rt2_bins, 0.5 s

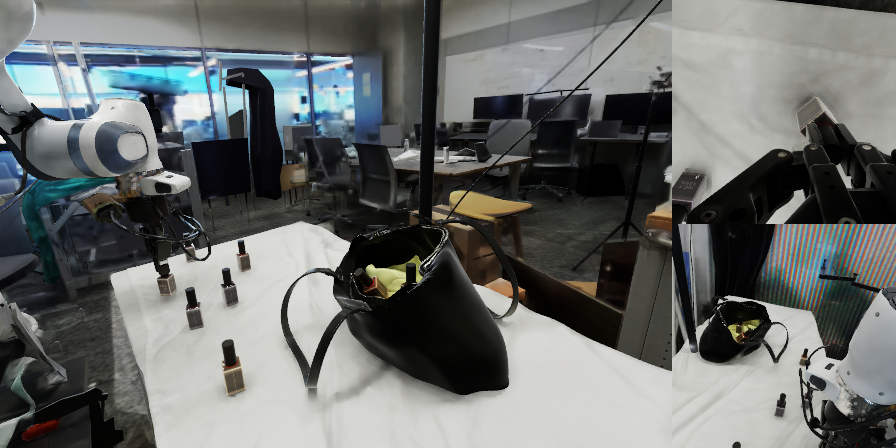R 359 316 75, 1 0 -100, -17 98 0, 16. Camera 322 -469 389, 50 80 -32, 84 -55 -5

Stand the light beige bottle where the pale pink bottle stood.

0 128 128 126 128 128 128 255
